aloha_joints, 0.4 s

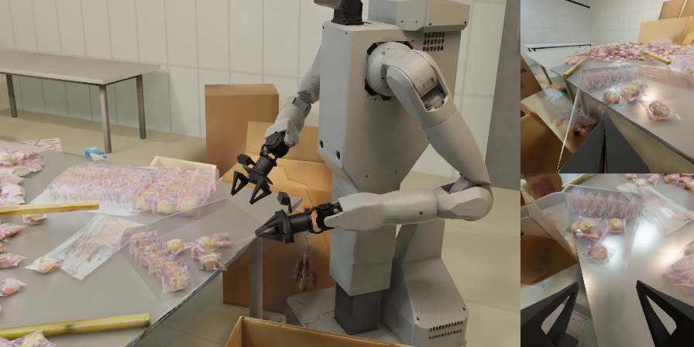R joints 2 -54 44 133 -60 -32 -43, 388 -113 126, 69 29 -67, 39 -92 1, 89. L joints -34 10 -13 -120 2 4 -9, 420 126 106, 98 -14 -16, -14 -99 0, 0. Camera 971 1634 876, -32 -88 -34, -94 35 0
[-0.589, 0.172, -0.233, -2.086, 0.032, 0.065, -0.151, 0.00, 0.041, -0.942, 0.772, 2.325, -1.044, -0.552, -0.746, 0.99]

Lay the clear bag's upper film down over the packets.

[-0.595, 0.169, -0.242, -1.954, 0.021, -0.056, -0.158, 0.00, 0.048, -0.932, 0.758, 2.325, -1.049, -0.577, -0.747, 1.00]
